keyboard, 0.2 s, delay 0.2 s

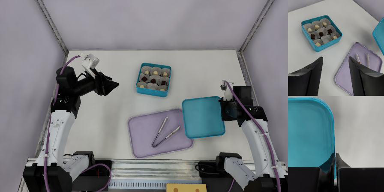R 340 827 375, 0 85 53, 100 -5 8, 2. L -154 675 467, 76 21 62, 65 -27 -71, 46. Camera 965, -3 86 50, 100 3 0

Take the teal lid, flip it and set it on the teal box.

R> a19 r13 w13 i8 q1 l1 x2 L> d15 w8 i2 e8 j1 x1
